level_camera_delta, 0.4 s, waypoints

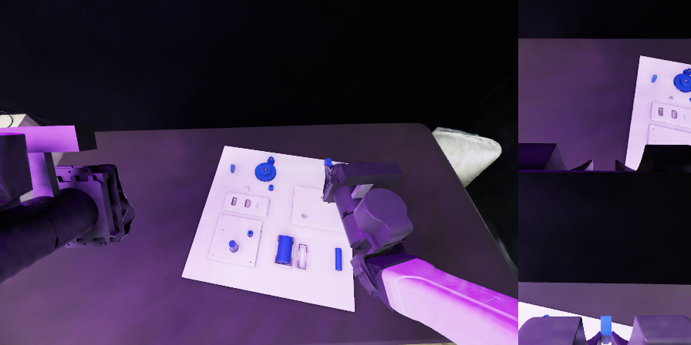R 167 441 277, -8 10 99, 100 0 8, 10. L -219 340 126, -2 73 68, 100 -1 3, 25. Camera 554, 0 85 52, 100 0 0

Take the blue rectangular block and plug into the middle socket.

R365518412494509499490 L619552574470503500499
